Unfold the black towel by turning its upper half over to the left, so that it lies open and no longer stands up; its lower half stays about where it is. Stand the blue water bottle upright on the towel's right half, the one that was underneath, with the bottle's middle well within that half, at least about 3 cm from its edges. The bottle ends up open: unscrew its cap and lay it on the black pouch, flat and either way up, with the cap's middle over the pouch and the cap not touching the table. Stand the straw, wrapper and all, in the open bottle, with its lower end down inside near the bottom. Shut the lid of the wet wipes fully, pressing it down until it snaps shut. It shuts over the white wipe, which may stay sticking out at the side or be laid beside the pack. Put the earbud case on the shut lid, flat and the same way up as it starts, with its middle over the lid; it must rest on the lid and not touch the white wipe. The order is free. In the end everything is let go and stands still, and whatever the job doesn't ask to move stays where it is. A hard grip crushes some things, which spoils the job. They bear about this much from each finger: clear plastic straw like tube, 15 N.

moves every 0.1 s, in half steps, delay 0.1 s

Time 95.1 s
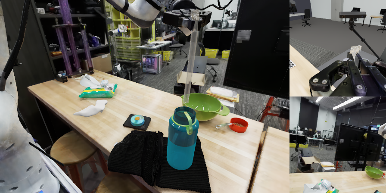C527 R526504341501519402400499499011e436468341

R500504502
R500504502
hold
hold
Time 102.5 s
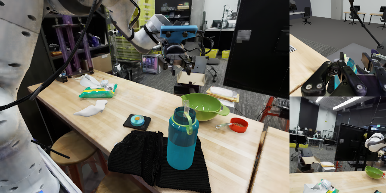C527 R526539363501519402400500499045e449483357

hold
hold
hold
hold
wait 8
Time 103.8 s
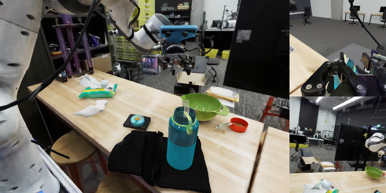C527 R526539362501519402400500499045e449483357

done
